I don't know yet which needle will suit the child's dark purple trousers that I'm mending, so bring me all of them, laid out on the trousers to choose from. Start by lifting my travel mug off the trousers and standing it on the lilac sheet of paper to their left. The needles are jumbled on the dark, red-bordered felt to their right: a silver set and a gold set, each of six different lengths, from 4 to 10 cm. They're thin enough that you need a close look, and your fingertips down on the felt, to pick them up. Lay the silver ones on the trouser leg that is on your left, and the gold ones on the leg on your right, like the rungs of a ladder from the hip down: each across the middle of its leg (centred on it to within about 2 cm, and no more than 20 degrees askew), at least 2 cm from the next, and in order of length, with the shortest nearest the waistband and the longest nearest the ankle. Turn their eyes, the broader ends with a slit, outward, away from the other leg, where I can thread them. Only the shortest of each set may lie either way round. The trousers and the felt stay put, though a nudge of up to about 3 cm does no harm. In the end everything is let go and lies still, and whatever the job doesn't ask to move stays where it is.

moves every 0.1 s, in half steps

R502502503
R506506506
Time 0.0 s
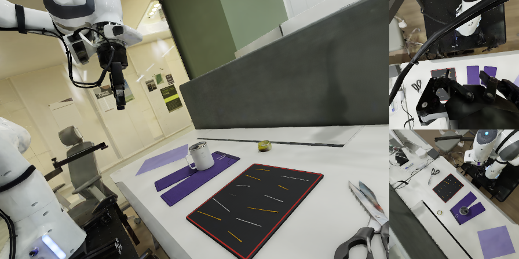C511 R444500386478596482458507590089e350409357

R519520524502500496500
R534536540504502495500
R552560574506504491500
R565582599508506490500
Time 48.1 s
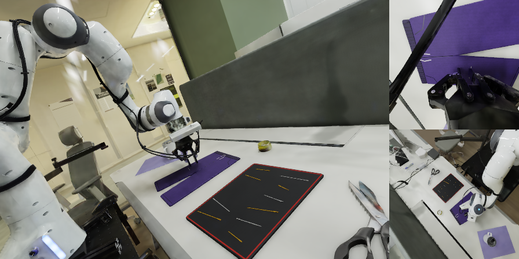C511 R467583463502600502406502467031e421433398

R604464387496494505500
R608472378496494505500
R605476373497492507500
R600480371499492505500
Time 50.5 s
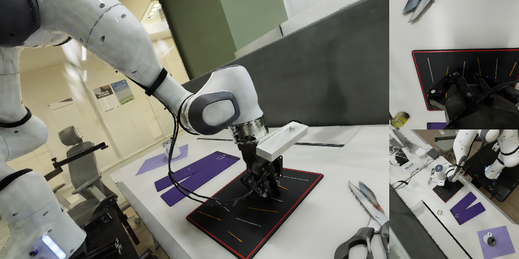C511 R519589368500600500414500448030e436442352

R503500501
R503502501
R503504501
R503506501
R503506501
R503506501
R503506501
R503506501
R503506501
R503506501
R503506501
R503506501
R503506501500500500470
R503506501500500500470
R501506502501500502472
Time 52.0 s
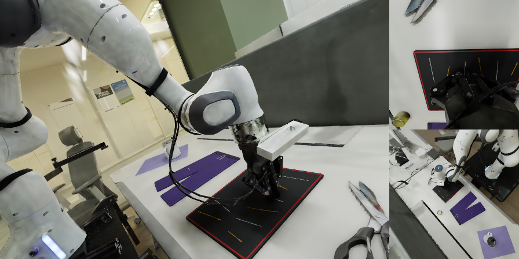C511 R520589368501600500414501448013e436443352

R497506499499500503482
R492506498499500503492
R488506496
R488506496
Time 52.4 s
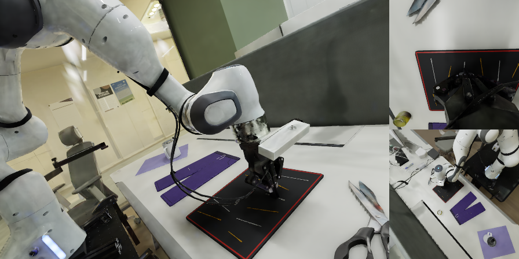C511 R521589368501600500415501448000e436443352

R488506496
R488506496
R488506496
R488506496
R488506496
R488492496
R488480496
R486460499
R482442504
R477432509
R472428515
R468436513
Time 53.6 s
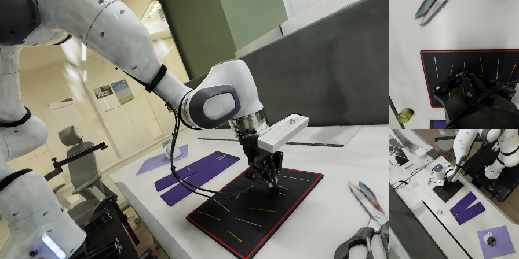C511 R522585369502600500415502447000e435441353

R466448509501502506500
R465460505501504506500
R467466504501504506500
R469468503501504506500
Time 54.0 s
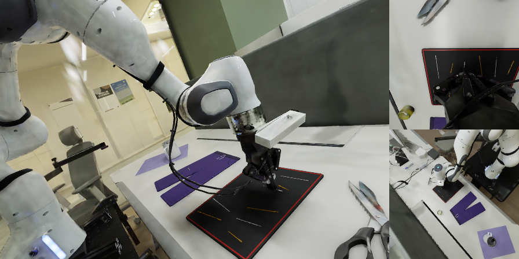C511 R522583370502600500415501447000e434439353

R469468503501504506500
R475468501
R484472500
R490482499
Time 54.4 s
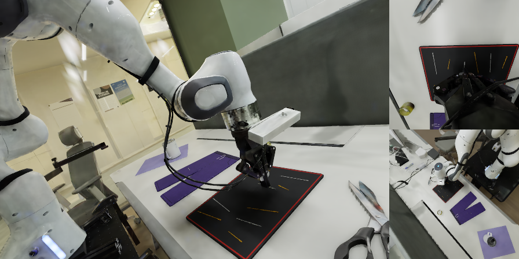C511 R518579370499600500414499449000e432436353

R497492499
hold
R503506501
R505508501
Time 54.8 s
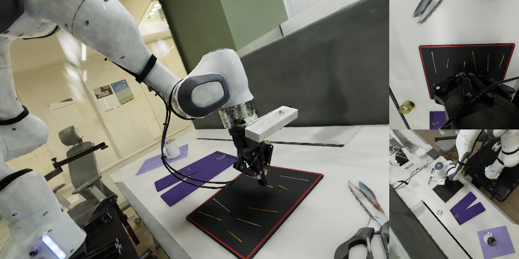C511 R517578370499600500414499448000e431435353

R507506500
R507506500
R507506500
R507506500
R507506500
R507506500
R508504502
R510504501
R508502502
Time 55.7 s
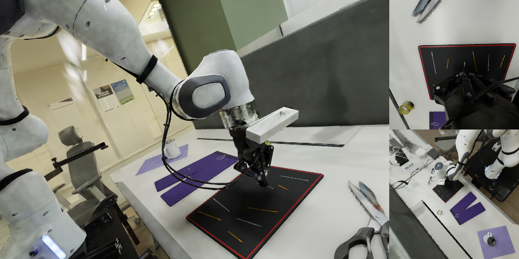C511 R517579370499600500414499448000e431436353

R505502501
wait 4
R500498504500504500500
R499498510500506500500
R494498532500524500500
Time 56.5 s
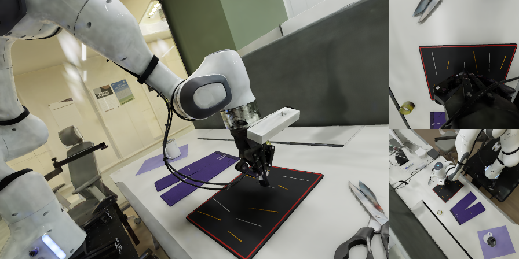C511 R518579370499600501414499450000e432436354

R488498554499540498500
R477498589499568498500
R465498612497590499500
R449498627497606499500
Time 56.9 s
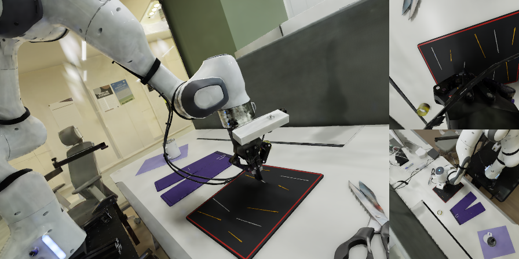C511 R517580384499600503402499479000e433436360

R439492631496616500500
R429486625495620499500
R424482617495622499500
R418478611495624499500
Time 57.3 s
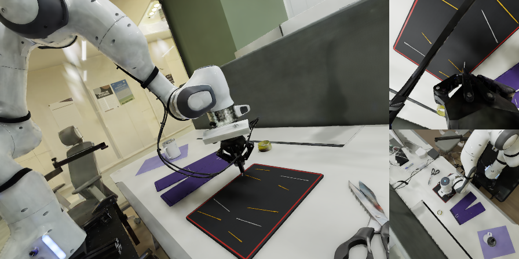C511 R508582407499600503407498536000e431435375

R414478604495626499500
R409480600495626499500
R405480598495626499500
R399480592495626499500
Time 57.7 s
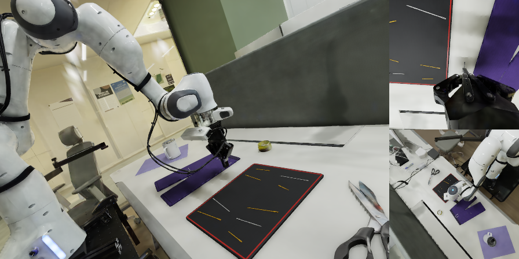C511 R498582424499600502439498579000e426433388

R397480589496626498500
R394480583496624498500
R391482578496624498500
R388482573497626499500
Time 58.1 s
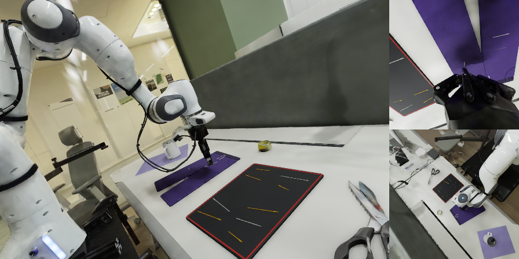C511 R482581443499600501503499600000e416431401

R386482570497626499500
R383482562497626499500
R381482558497626499500
R381488551497622499500
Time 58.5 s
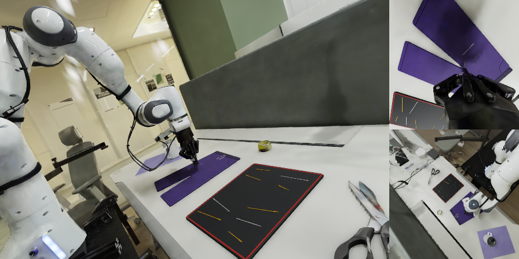C511 R466581457499600500560500580000e406429410

R383494546499620498500
R399506531498602497500
R414514517499588498500
R443520499497562499500
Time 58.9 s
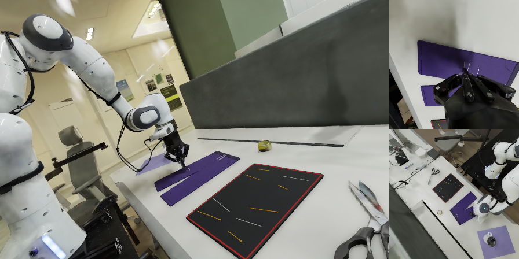C511 R451583466500600501590500544000e397429416

R468526489497542499500
R489526481497526499500
R497526480497516499500
R500520484499512498500
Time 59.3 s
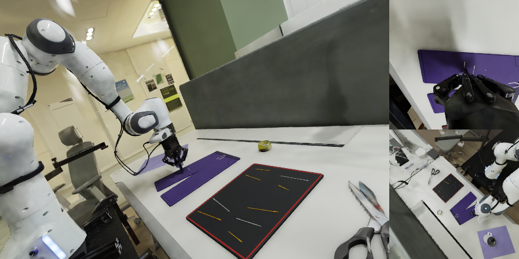C511 R448586466500600500594500534000e396431418

R498514489499510498500
R498508492499508498500
R496506493500508500500
R495504496500506500500
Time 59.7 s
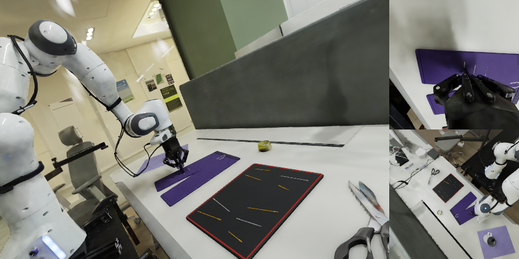C511 R449588465500600500595500532000e397432419

R494504494500506500500
R494504494500506500500
R494504494500506500500
R494504494500506500500
R494504494
R494504494
R494504494
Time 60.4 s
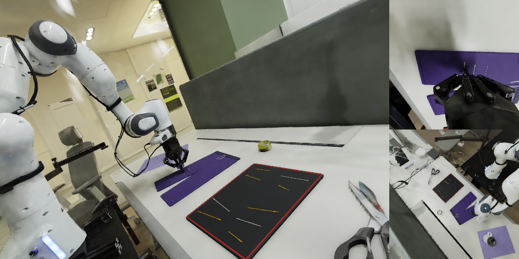C511 R449588465501600500595500531000e397432419

R494502494
R494500494
R494498494
R494498494498502501514
R494496494498502501512
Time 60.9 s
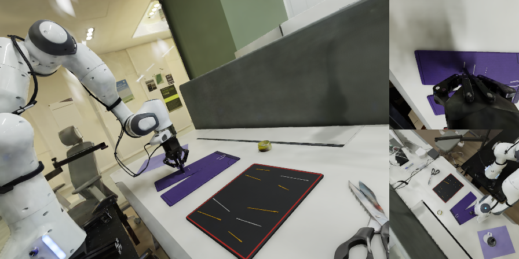C511 R449588465501600500595499530002e397432419

R493490493498500501510
R491486494
R495470489
R499454487
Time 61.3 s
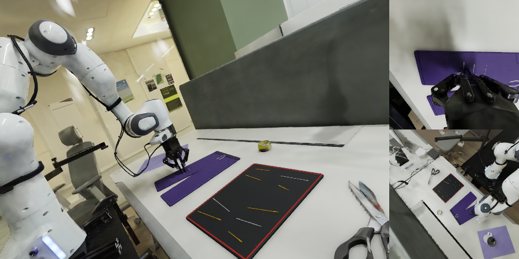C511 R450588465501600500595499530012e397431419

R521440469498496501518
R538430451497492502518
R566440415496488505516
R587454389496482505507
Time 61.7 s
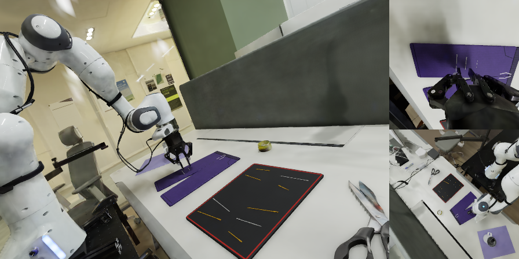C511 R457582461503600501595497531031e398429415

R601468361497478507500
R606478347497476507500
R600482341497474507500
R591482342499474505500
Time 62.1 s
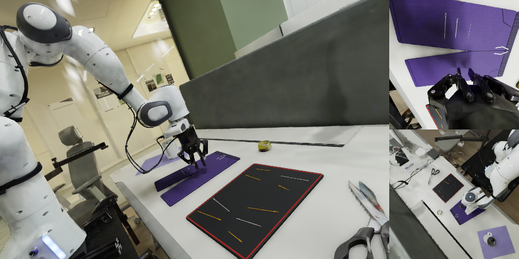C511 R476581439503600500592497539031e407428407

R581482341499474505500
R573484339499472505500
R562484336499472505500
R556486335499472505500
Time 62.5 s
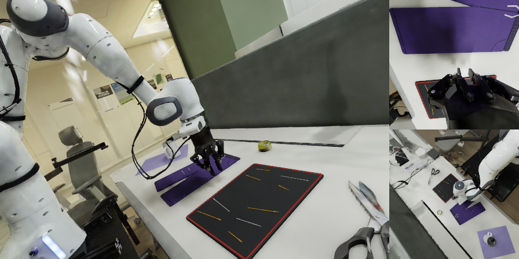C511 R489581414503600500588497548031e415428398

R547486331499472505500
R540488328499472505500
R531488324500474507500
R524490324500474507500
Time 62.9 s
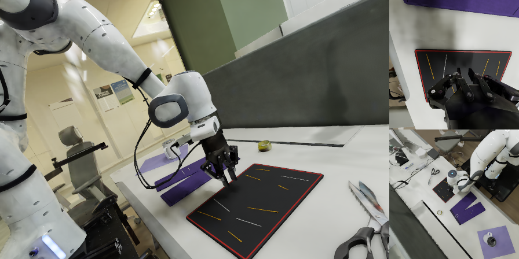C511 R496580391503600499583498555031e420428389

R514494327500474507500
R508498333501474506500
R502508361501476506500
R497518387501478506500
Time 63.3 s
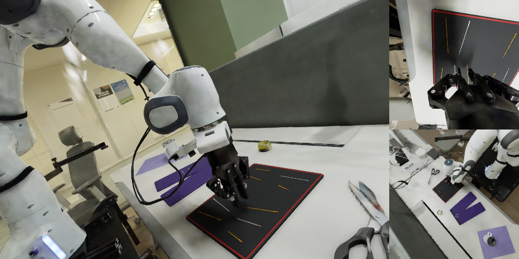C511 R498581361502600499577499563031e424428377

R498526431500482504500
R500530462500486504500
R504530488501490502500
R508526498501492502500
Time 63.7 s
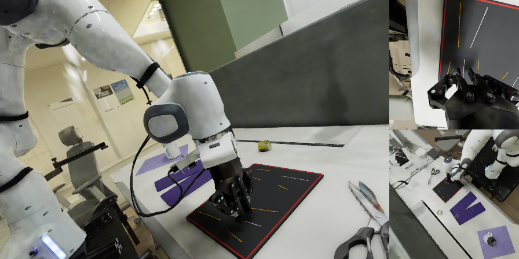C511 R497585355500600500575500566031e427430373

R509520499500492500500
R510516497500494500500
R510510497
R510508497
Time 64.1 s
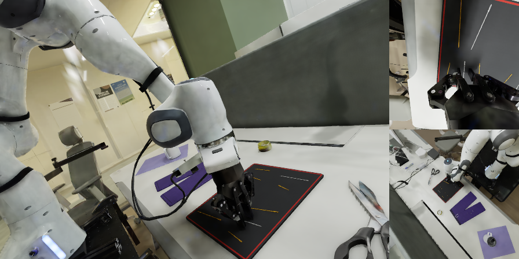C511 R497588355500600499574501567031e429432373

R510506497
R509506495
R509506495
R509504495
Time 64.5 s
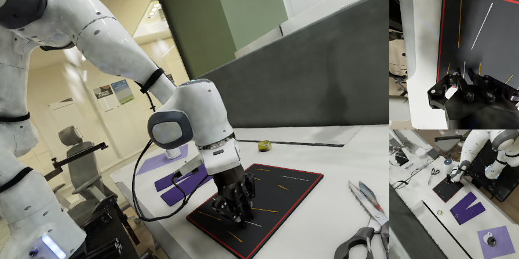C511 R497589355500600499574501567031e430433373

R509504495
R509504495
R509504495
R507504496
R505504497
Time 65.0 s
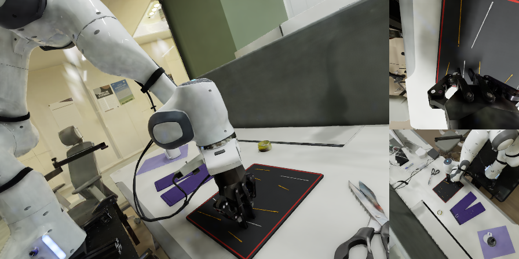C511 R498589355500600499574500568031e430433372

R503504498
R503504498
R503504498
R501504497500498500470
R501504497500498500470
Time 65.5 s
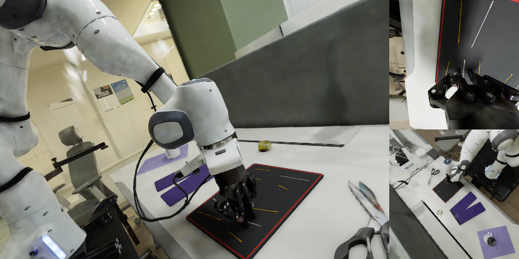C511 R498589354501600500573500568023e430433372

R499504498501500502472
R498504504501500502482
R499504505501498502492
R498502508
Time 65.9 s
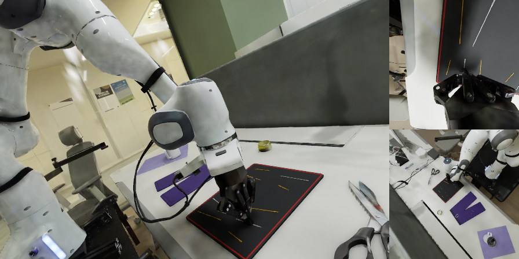C511 R498589353501600500573500568000e430433372

R498502508
R498502508
R498502508
R498502508
R498502508
R498502508
R498490508
R498476508
R497458514
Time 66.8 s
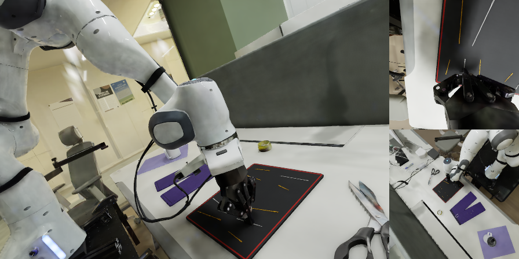C511 R498588353501600500573500569000e430433372

R494440518
R491432524
R486430527
R480440521
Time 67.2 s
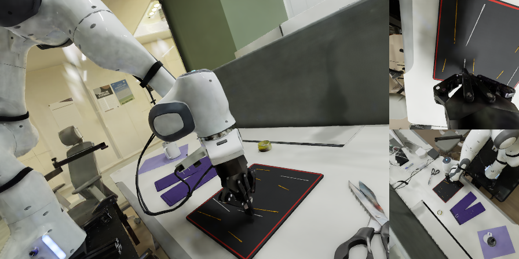C511 R501584356502600501572498570000e428431373

R475454513
R471466506499504505500
R469472503499504505500
R468474501497504507500
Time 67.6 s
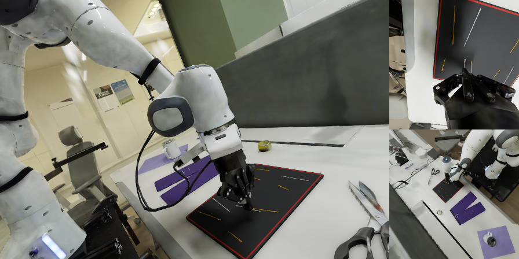C511 R500582357501600500572499569000e426429373

R474474504
R483478506
R491484505
R497494502
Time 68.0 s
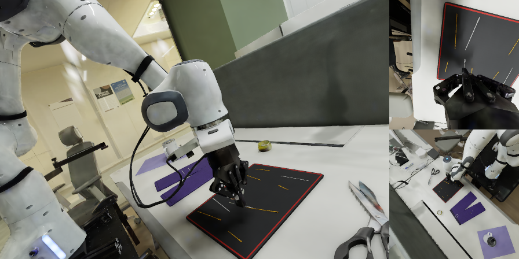C511 R498578358500600500573500569000e423427374

hold
R504506495
R505506497
R506506499
R506506499
R506506499
R506506499
R506506499
R506506499
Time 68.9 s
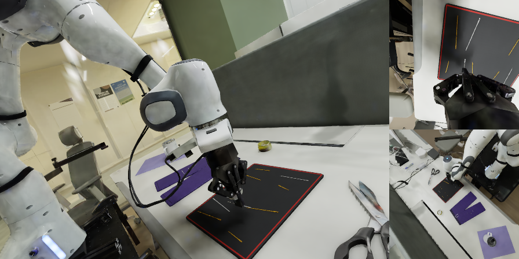C511 R497578357500600500573500568000e423426374

R506506499
R509504499
R509502499
R506502499
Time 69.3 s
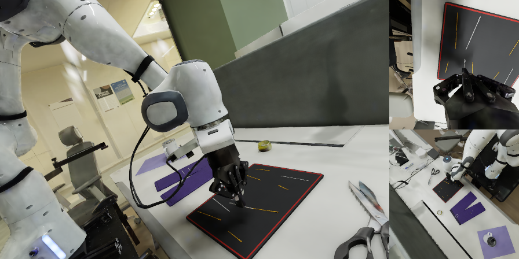C511 R498579357500600499573501568000e423427374

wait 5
R499498505
R500498512
R499498540502504499500
R497498568502506499500
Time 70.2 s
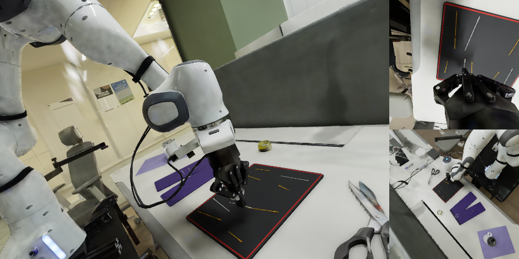C511 R498579359500600500573501568000e424427375

R492498613501512497500
R486498649499516498500
R471496675499520498500
R458496685499520498500
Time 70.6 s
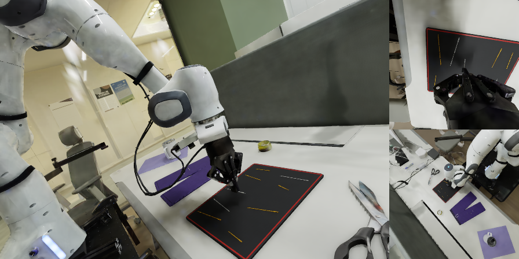C511 R497579380499600500577501564000e422427383

R443496680501522497500
R432494673501524497500
R420492664501524497500
R412490659501524497500
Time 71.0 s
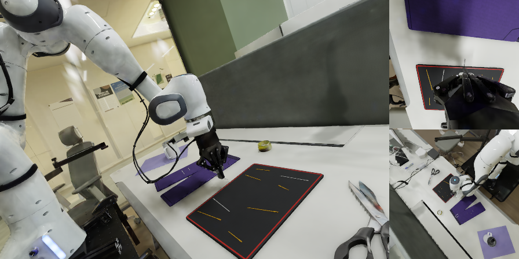C511 R489581407499600499582501557000e417427394

R400486655501524497500
R394484649503526498500
R384484641503526498500
R377484633503526498500
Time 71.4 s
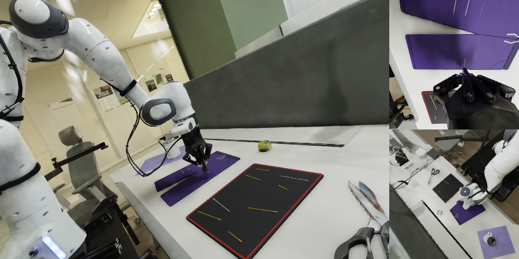C511 R478581429499600499587501549000e410427403

R370484624502526499500
R362484619502526499500
R360490609503524498500
R360496597503524498500
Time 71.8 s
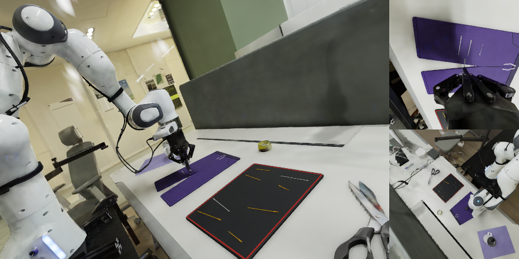C511 R457581452500600498592501539000e399426410

R378508572503522498500
R394516553502518499500
R430522527502514499500
R457530510502512499500
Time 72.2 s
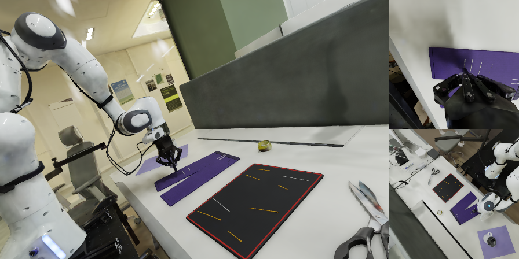C511 R442583462500600499594501533000e393427415

R480530498502510499500
R491528494502508499500
R494520494
R495514499
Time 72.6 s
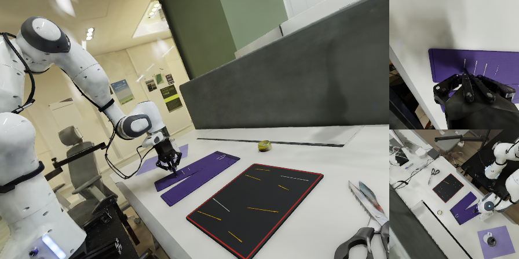C511 R441587461500600498595501531000e393429417

R496508500
R497506502
R497504502
R497502502
R497502502
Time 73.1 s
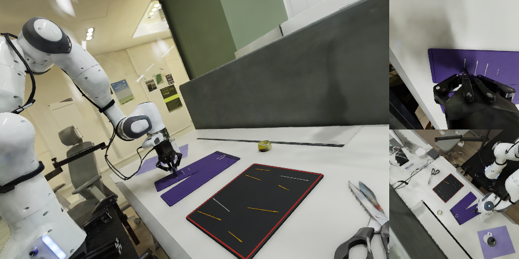C511 R441588461500600498595501531000e394429417

R497502502
R497502502
hold
R496502498
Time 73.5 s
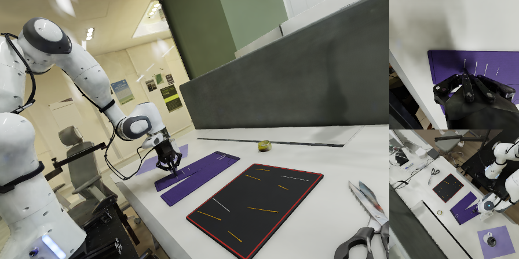C511 R441588462500600500596500529000e394429418

R496502498
R498502497
R498502497
R498502497
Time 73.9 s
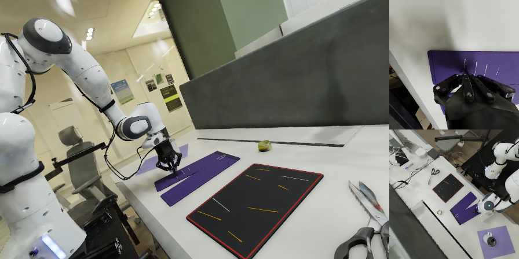C511 R441588462500600500596500529000e394429418

R498500497
R498498497
R498496497499498498514
R498494497499498498512
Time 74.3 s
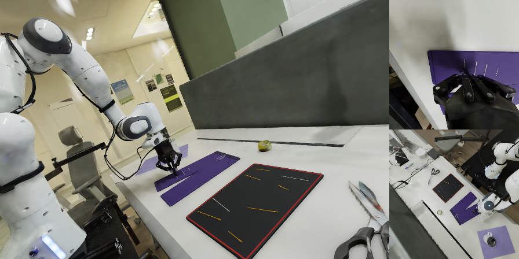C511 R441588462500600500596500530007e394429418

R497490495500500500510
R494484494
R499468494
R505452492498500501500
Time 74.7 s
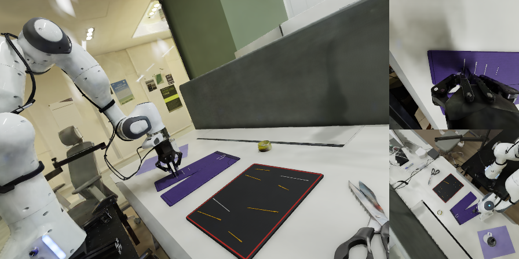C511 R441588462501600500596499530012e394429417

R529438490498496501518
R552428485498494501518
R588438472497492502516
R621452464498490504506
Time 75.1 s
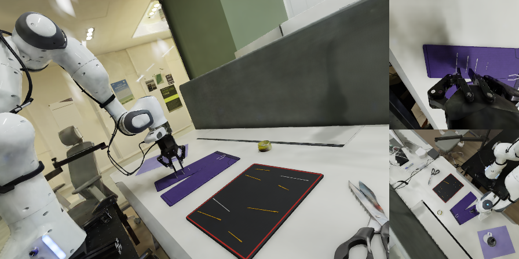C511 R449582460502600501595498532031e395427414

R649466452498488504500
R666478441498486504500
R673486430497484502500
R674494424495484503500
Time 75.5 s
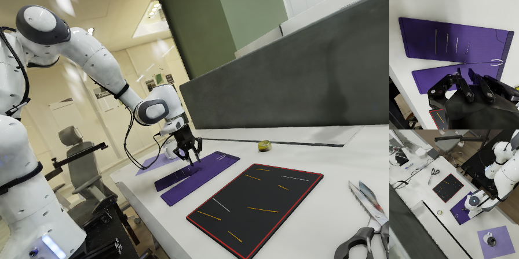C511 R472579450502600502593498537030e404428410

R672498416495482503500
R670500410495482503500
R667498398495482503500
R664498388495484503500
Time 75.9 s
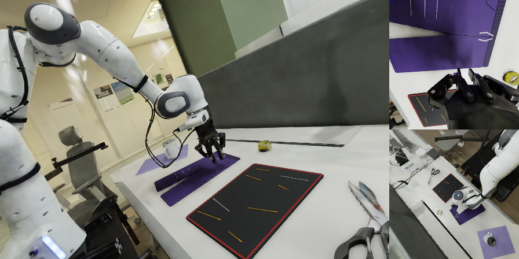C511 R495579435502600502590498544030e416433405

R661496376495484503500
R656496368495484503500
R651494356495482503500
R646494348495482503500
